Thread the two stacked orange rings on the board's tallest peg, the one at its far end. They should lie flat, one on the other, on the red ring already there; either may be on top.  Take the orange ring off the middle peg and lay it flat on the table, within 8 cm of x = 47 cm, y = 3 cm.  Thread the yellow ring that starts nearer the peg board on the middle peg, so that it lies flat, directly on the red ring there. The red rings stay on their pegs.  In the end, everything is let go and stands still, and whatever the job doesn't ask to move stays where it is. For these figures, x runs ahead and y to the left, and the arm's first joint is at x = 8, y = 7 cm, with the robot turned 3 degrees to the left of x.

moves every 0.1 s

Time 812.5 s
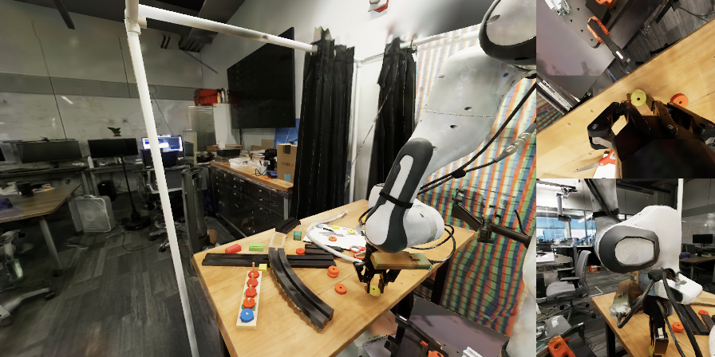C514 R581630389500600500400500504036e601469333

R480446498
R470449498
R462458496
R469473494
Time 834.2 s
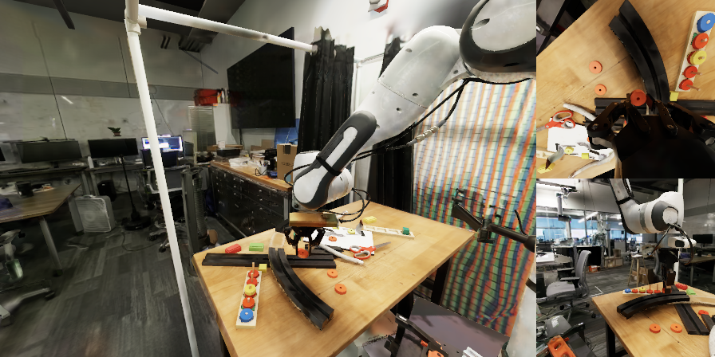C514 R526608408498600500400498504037e590472336

R450502506
R446501506
R454502506
R452502505
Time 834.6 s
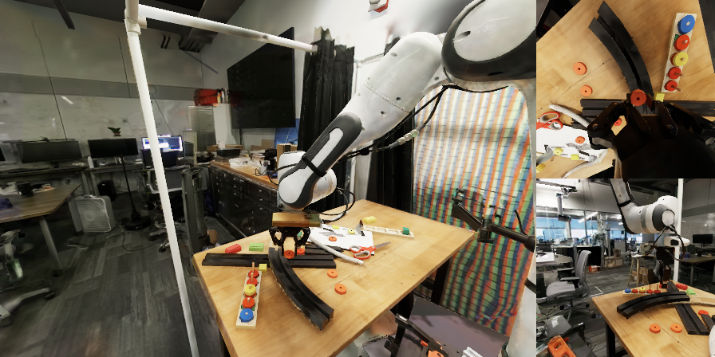C514 R514608408498600500400498504037e585475339

R451503505
R446502505
R454502505
R453504505
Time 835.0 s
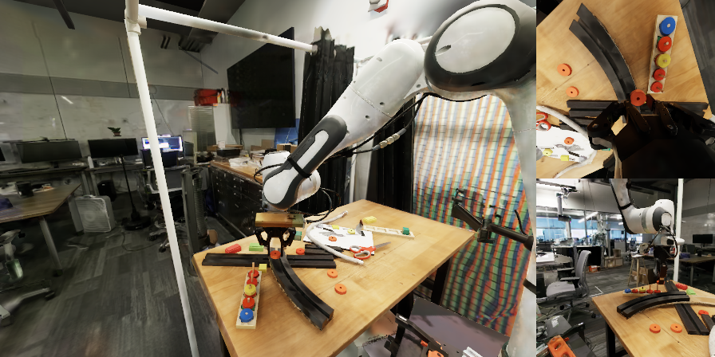C514 R502608407498600499400498504037e580478342

R456505506500501497490
R457505506501501497490
R462505505
R468508505
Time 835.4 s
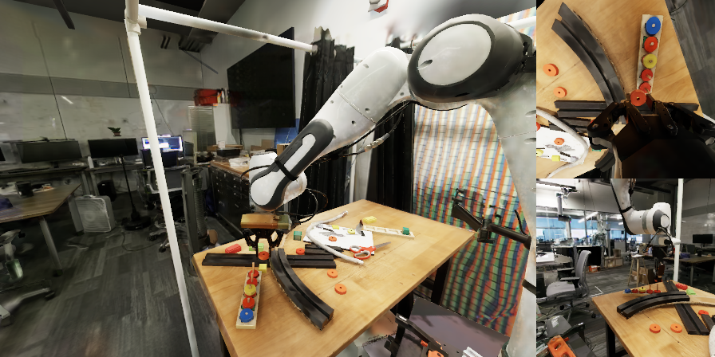C514 R494608407498600500400498503037e575481344

R473509505
R477510506
R480509505
R482509505
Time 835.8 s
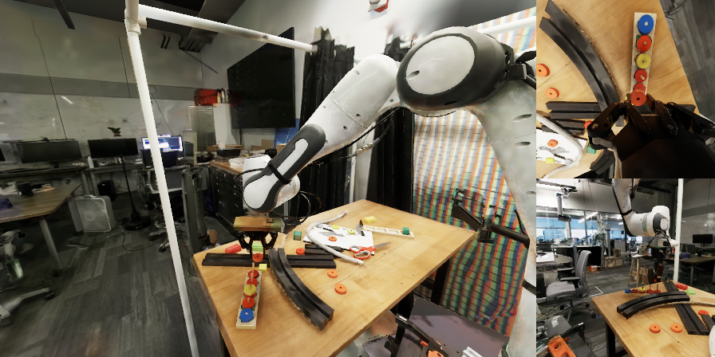C514 R488610407498600500400498503037e572484346

R484507504
R486508504
R488509504
R489510504
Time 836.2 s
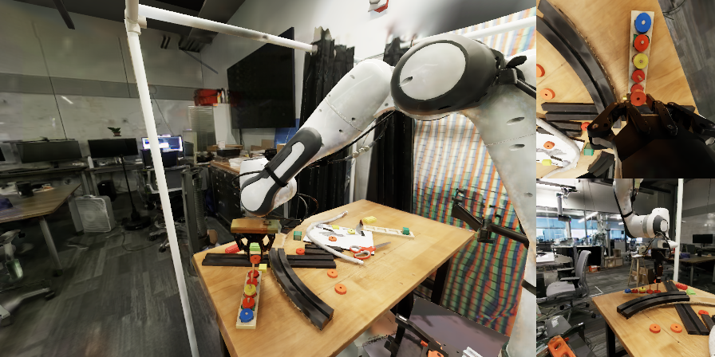C514 R486612407498600500400498503037e571486347

R490508504
R491506504
R491504504
R492502504
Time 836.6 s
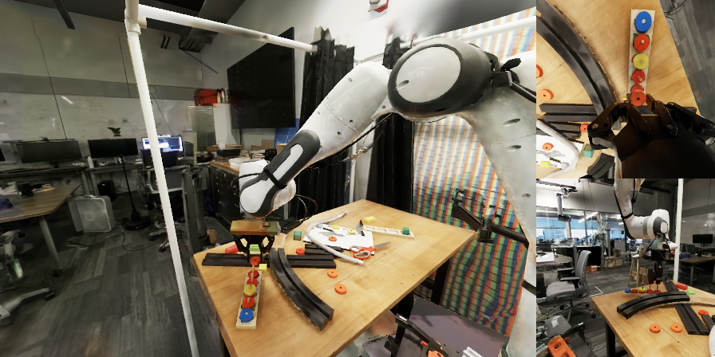C514 R486613407499600499400499503037e570487348

R492502504
R492502504
R493502503
R495502502
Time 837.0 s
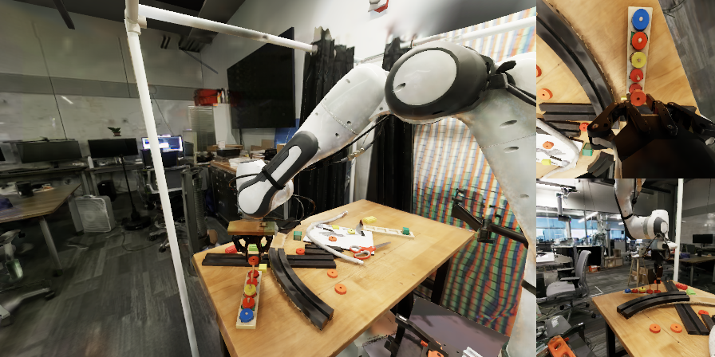C514 R485614408500600500400500504037e569487348

R497502501
hold
hold
hold
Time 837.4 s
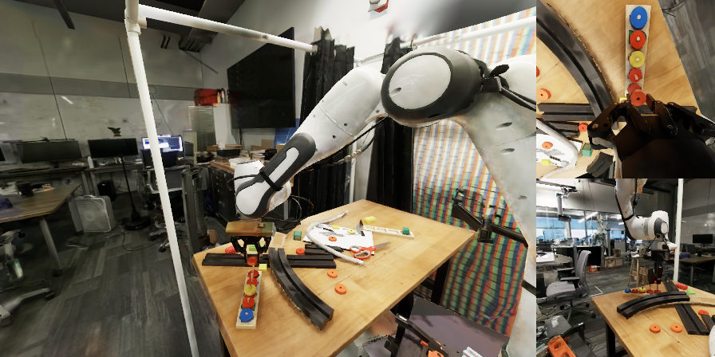C514 R484614409500600500400500505037e568488349

R502498500
R502498500
R502498500
R502498500
R502498500
R502498500
R502499500
R502499500
R502499500
R502499499
R502499499
R501499499
R501499499
R502499499
R502500499
R502500499
R502500499
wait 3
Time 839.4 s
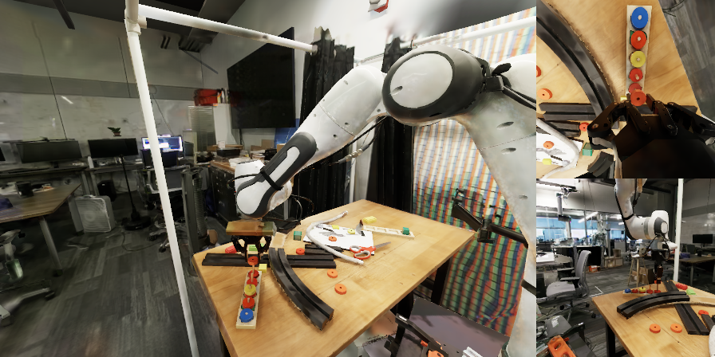C514 R484614408501600500400501505036e568488348

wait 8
R499501500
R499502499
R499503499
R499504499
R498504500
R498504501
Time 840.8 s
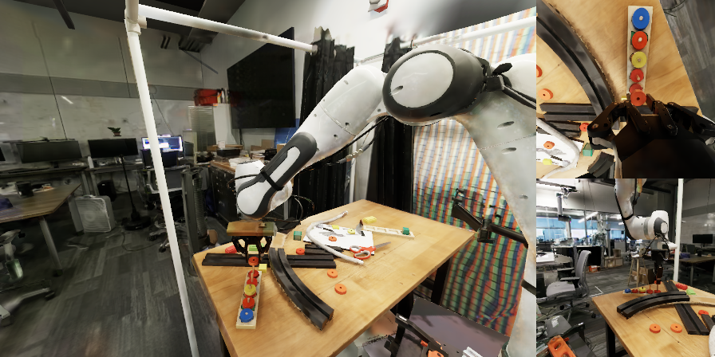C514 R485614408501600500400501505036e568488348

R497504501
R496504502
R496504502
R495505502
R495505502
R495505502
R495506502
R495506502
R496506502
R496506502
R497506502
R497505501
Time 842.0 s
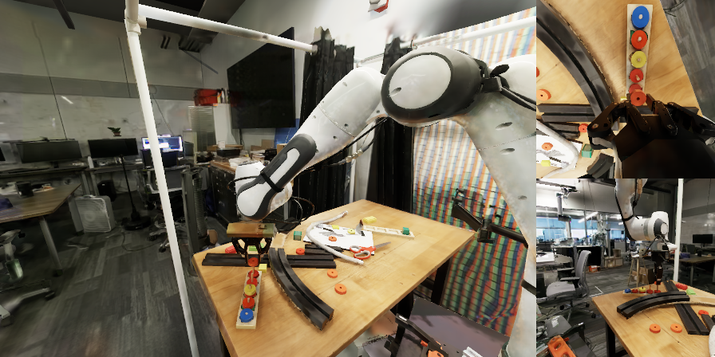C514 R484615408500600500400500505036e568489349

R498507501
R498508501
R498507501
R499508502
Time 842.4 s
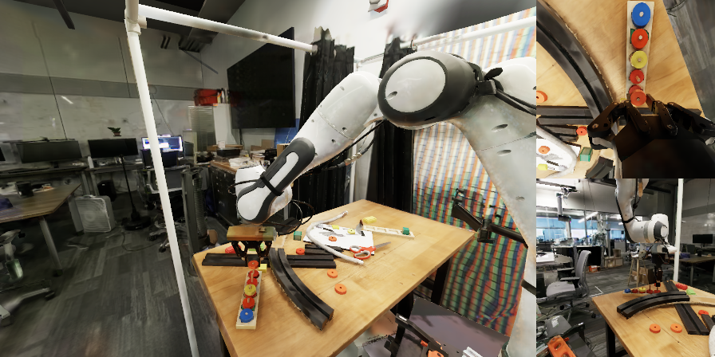C514 R484618408500600500400500505036e567490349

R499508502
R499507502
R499507502
R499507502
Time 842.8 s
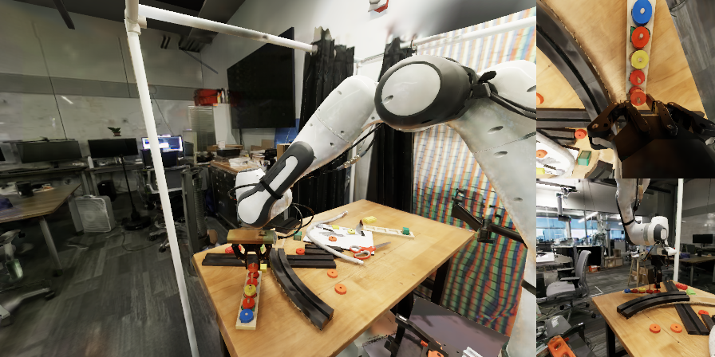C514 R484620408500600500400500505036e566491350

R499507503
R499507503
R500508503
R500507503
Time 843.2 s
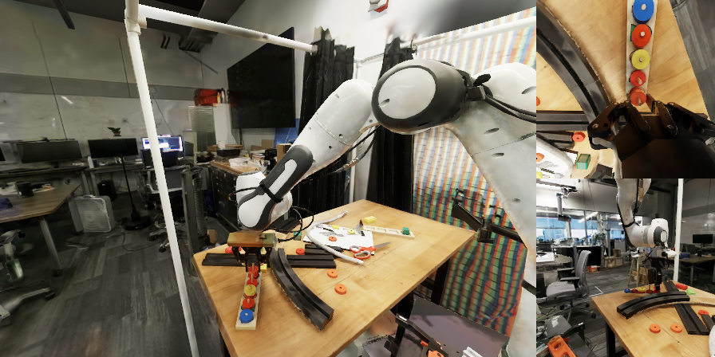C514 R484623408500600499400500505036e565492351

R499507503
R499508503
R499507503
R499505503
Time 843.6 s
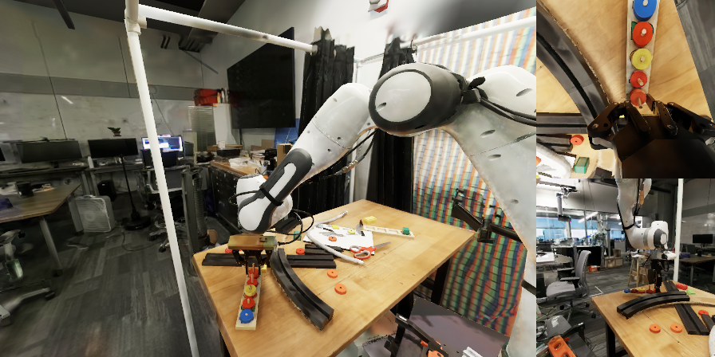C514 R484625408500600499400500505036e565493352

R499502503
R499502503
R499502503
R499502503
R499502503
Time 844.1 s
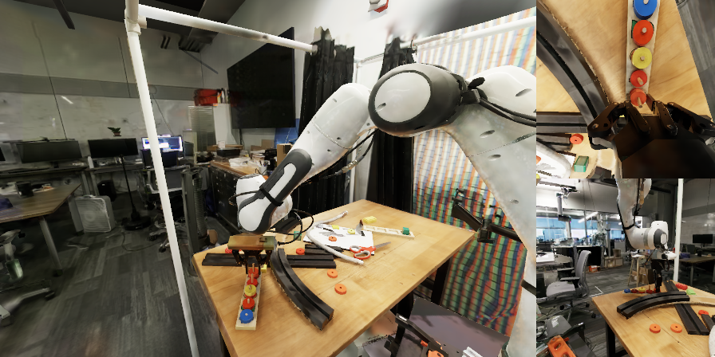C514 R484625408500600500400500504036e565493352

R500502502
R500502501
R500502501
R500502500
